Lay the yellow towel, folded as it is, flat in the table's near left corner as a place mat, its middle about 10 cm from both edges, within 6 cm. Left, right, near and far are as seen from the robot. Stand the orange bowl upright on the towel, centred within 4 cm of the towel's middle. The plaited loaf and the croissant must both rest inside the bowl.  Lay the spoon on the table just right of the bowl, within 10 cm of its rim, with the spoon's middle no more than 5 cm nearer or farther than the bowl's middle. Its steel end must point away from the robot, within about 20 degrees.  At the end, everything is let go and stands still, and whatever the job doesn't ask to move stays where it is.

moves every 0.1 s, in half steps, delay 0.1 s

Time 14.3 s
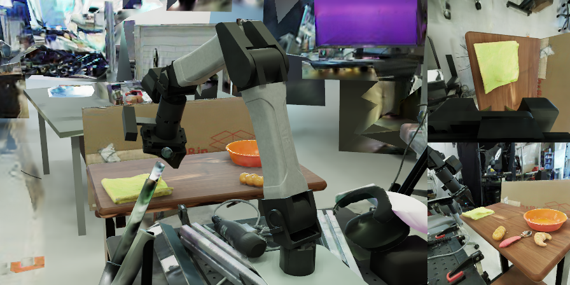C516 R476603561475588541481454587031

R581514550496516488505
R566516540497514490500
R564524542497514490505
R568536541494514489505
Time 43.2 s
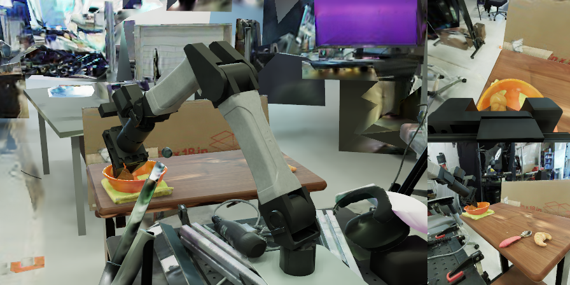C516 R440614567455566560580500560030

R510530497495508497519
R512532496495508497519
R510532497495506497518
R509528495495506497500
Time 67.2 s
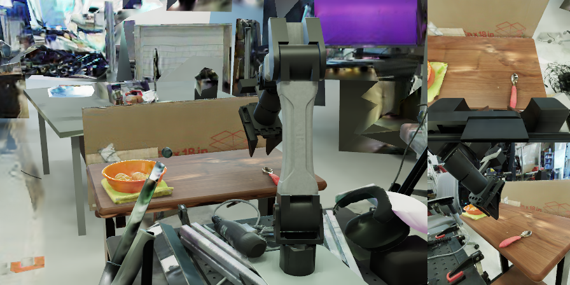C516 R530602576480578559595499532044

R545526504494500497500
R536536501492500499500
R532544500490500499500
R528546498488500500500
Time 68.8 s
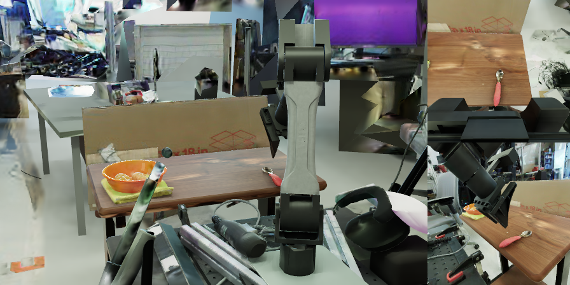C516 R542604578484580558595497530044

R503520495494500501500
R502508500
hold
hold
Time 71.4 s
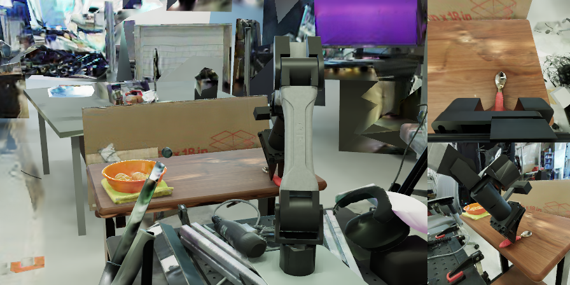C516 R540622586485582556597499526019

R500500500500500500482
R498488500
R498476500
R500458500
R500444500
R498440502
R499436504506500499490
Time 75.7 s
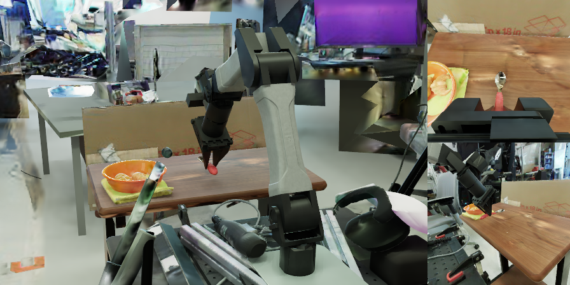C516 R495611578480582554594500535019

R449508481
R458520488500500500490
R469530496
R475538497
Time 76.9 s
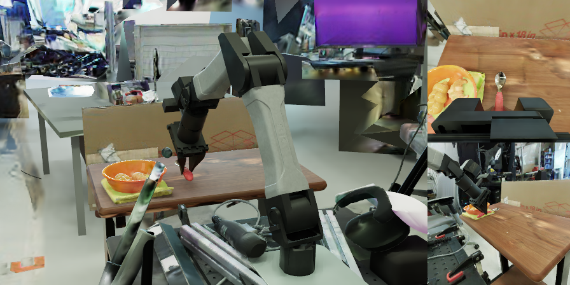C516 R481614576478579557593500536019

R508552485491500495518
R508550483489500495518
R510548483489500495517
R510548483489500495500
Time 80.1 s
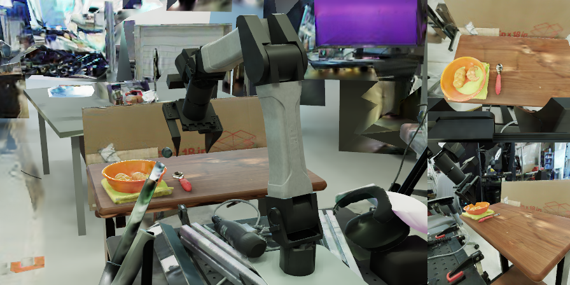C516 R485596561480582554594500535075

hold
R502504500
hold
hold
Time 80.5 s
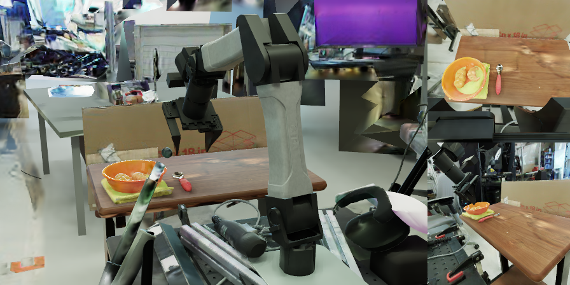C516 R485596561479581554594500535075

hold
hold
hold
hold
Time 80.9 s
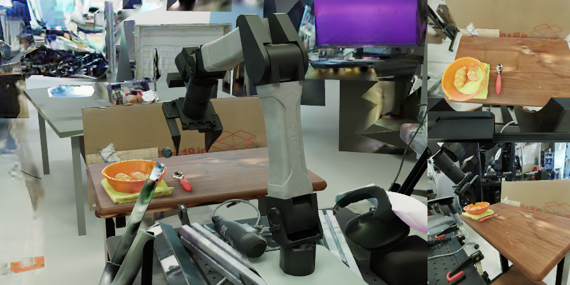C516 R485596561479581554594500535075

hold
hold
hold
hold
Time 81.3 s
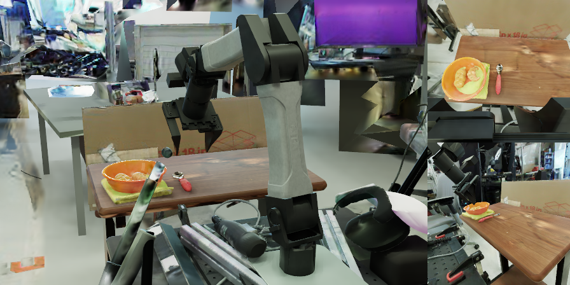C516 R485596561479581554594500535075

done
